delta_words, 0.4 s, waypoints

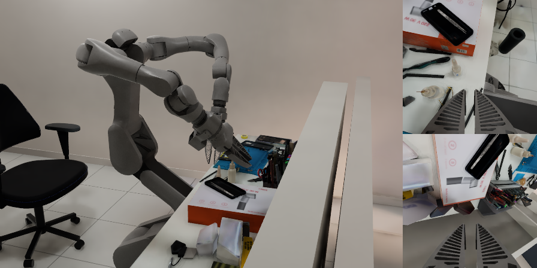R 157 593 1356, 67 71 23, 10 -40 91, 23. L 46 759 1734, -13 91 -40, -99 -9 12, 18. Camera 852, 0 34 94, 100 0 0

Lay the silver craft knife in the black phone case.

R open 1 L right 24 down 28 away 38 cw 9 tipright 4 open 1
